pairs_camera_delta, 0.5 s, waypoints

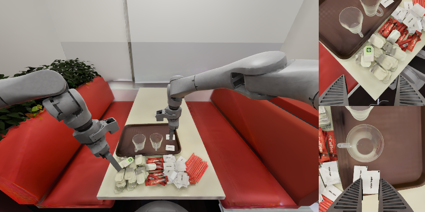R 73 198 763, -1 80 60, 3 -60 80, 40. L -220 253 549, 15 77 62, 70 36 -62, 119. Base. Camera 637, 1 -87 -50

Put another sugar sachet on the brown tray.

R: position x=+2 y=+31 z=+49 rotation rx=+1.4 ry=+3.4 rz=+2.2 grip=-4 | L: position x=+1 y=+0 z=+0 rotation rx=-0.1 ry=+0.0 rz=+0.0 | base forward=+0 left=+0 turn_left=+0.0
